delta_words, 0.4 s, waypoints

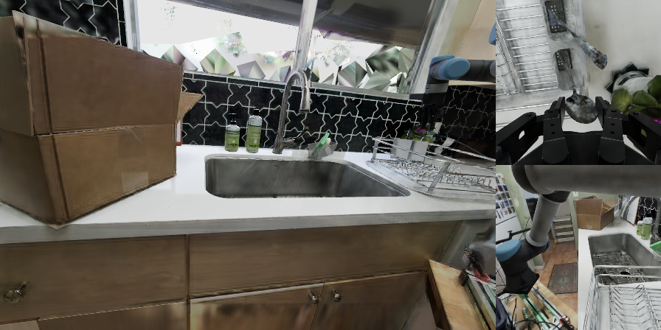R 878 53 967, 20 98 3, 9 -5 100, 38. Camera 511, 3 33 94, 99 -10 0

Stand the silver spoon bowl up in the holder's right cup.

R down 2 tipaway 0 open 14
